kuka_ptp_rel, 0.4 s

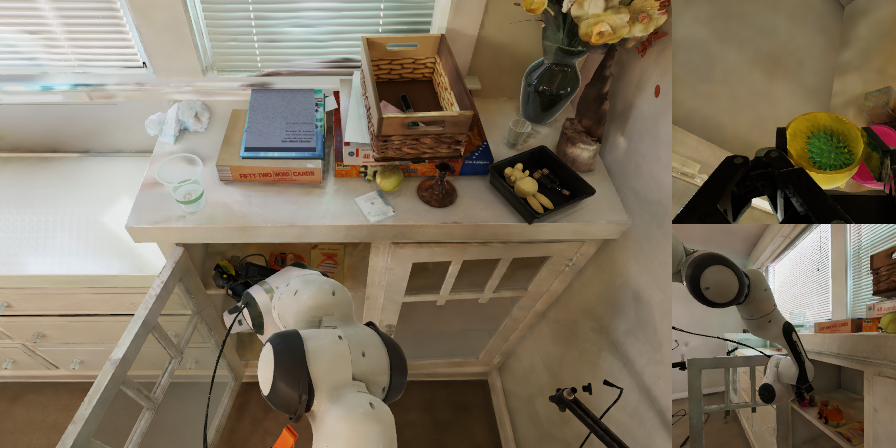R joints -19 58 27 -94 146 143 47, 788 132 103, 87 41 -26, 9 -66 -75, 57. Camera 96 -23 1143, 59 -14 -79, -23 -97 0

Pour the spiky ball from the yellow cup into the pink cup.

PTP_REL {A1 0.75, A2 2.29, A3 0.89, A4 2.52, A5 -0.79, A6 -0.07, A7 2.02}
GRIP(15.9)
